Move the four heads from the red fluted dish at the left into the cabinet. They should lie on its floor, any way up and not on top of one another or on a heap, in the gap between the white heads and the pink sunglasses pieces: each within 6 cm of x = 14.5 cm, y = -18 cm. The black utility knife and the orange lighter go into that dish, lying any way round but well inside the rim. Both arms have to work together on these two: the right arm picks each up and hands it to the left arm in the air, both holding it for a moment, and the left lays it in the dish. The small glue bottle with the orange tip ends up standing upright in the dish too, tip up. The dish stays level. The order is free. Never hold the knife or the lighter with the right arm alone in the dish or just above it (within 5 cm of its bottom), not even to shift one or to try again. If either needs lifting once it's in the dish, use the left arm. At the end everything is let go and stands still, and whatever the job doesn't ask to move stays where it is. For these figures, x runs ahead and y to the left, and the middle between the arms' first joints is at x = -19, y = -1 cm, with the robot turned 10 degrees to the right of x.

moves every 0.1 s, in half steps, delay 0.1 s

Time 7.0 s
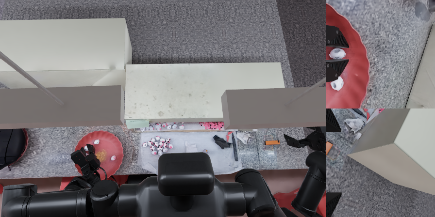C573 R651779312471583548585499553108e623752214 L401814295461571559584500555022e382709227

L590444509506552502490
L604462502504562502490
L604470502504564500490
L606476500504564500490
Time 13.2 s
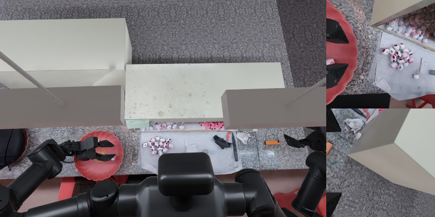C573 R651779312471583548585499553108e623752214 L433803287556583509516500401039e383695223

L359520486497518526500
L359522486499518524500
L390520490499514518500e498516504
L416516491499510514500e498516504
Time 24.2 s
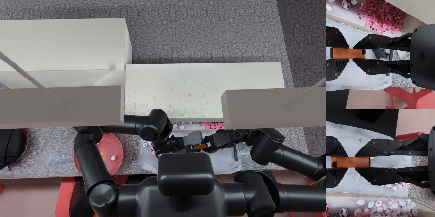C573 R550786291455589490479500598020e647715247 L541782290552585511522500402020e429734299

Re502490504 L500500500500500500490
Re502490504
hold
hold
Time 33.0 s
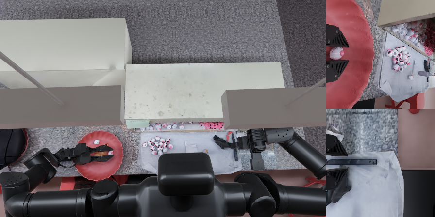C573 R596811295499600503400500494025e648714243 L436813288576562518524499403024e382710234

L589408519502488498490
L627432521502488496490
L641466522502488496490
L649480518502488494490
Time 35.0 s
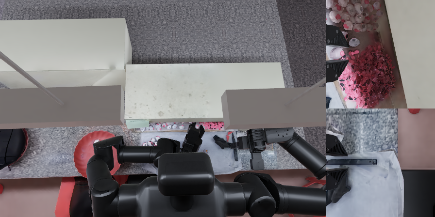C573 R596811295499600503400500494025e648714243 L546805322529564571593500463024e438766275

hold
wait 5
R502522500 L504516508
R502544500 L505530516
R502546496 L503540518
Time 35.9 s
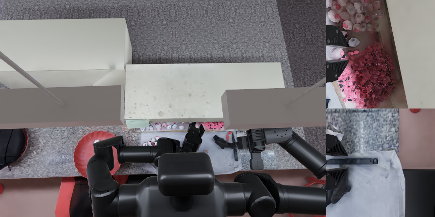C573 R596813295499600504400499494025e648713245 L547807324529564571593499463024e438766275

R502538496 L505542514
R502526496 L504536508
R502516496 L500528504
R502508496498500498482 L500514502500500502514
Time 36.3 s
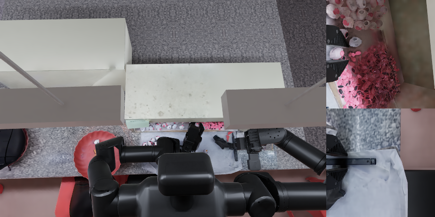C573 R596820295499600504400499494025e648710249 L547814326529564571593499463024e440767274

R502504498500500498482 L500506500500500502508
R500502498500500500487 L500500498500500500505
R500502496500500500493 Le498504492
R500502496500500500493
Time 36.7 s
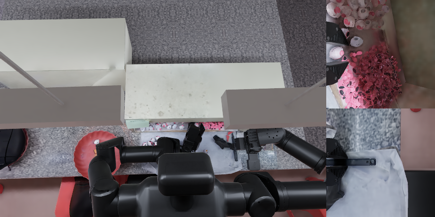C573 R596820295500600504400500494014e648710250 L548815326528564571593500463031e440767274

R502502496500500500493
hold
hold
hold
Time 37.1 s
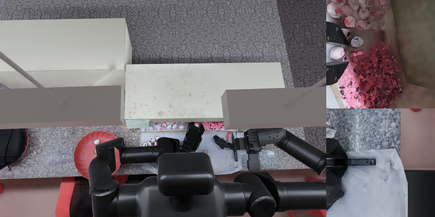C573 R596820295499600504400500494014e648711249 L547815326528564571593500463031e440768273

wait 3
R502474492
R503448486
R474412501496516504490 L496476492
R456392508492532502490 L493452484
R433404508486548503490 L490422467
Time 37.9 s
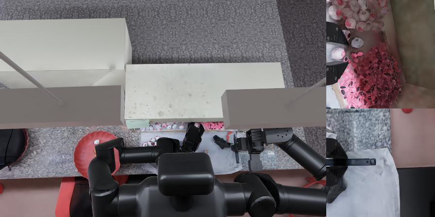C573 R594808292500600499400500502014e648714243 L547812325528565571593500464031e439767273

R418422502482560505490 L482408455502502500500
R416430499480560507490 L467394442496524502500
R414432497479560509490 L453388439488542503500
R416440499481560511490 L438376455490550507500
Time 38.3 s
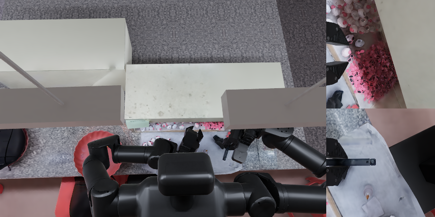C573 R578793292492599485410500544014e648711247 L541796314534569564588500453031e431761277

R414446497483560513490 L438374455490556507500
R414456497487560515490 L444382455491558512500
R416462497489560515490 L455394451493560516500
R416472495489560517490 L481418449495562520500
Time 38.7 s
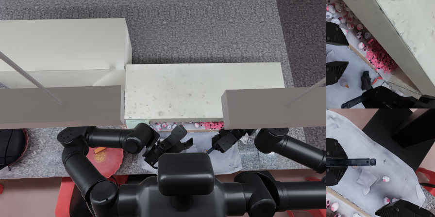C573 R558782291471594480445501583014e648706253 L529772297551580532556497417031e416736289

R418478498493558520490 L499440450495560524500
R438484499495546514490 L518474461497548520500
R456486498497532510490 L523502475499534516500
R478492503502516506490e497488510 L523528485497518510500e543490524
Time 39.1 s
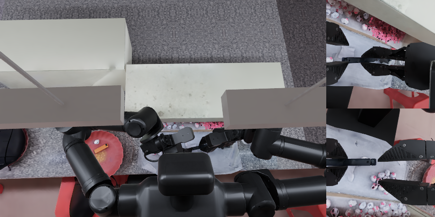C573 R545780290456589488475501597014e647701258 L530766289548587513527500404031e421722299

R494496502 L524538499500506504500
R498496504 L512526503500500502476
R498496504 L504510496498500500476
R498496502 L502502500500500500481
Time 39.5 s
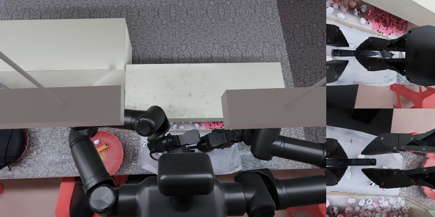C573 R544779290454588490479501598014e647700258 L533771288546588510522500402014e427722302

R498496504 L502500500500500500493
R498496504 L500500500500500500493
R498496502 L500500498500500500493
R498498502
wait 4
R498498502500500500519
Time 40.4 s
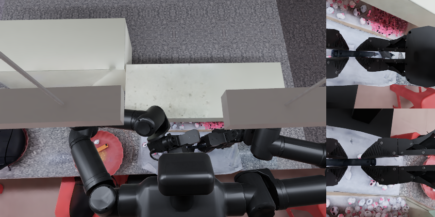C573 R544779290454588490479500598014e647700258 L533771288546588511522501402014e427722302

R498498500500500500519
R518480503500500498517
R542466504498500498507
R572474504502510500500 L476508499500500498490
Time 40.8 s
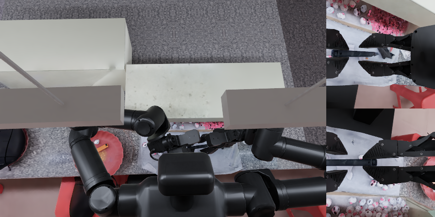C573 R547775291455589489478500597032e646707249 L533771288546588511522500402014e424724300

R602496496500518498500 L450518499500498496490
R621524477496526498506e457582291 L412530499500494492490
R628540475496528498506 L390538494503494490490
R626546471492528498510 L376542493503492490490
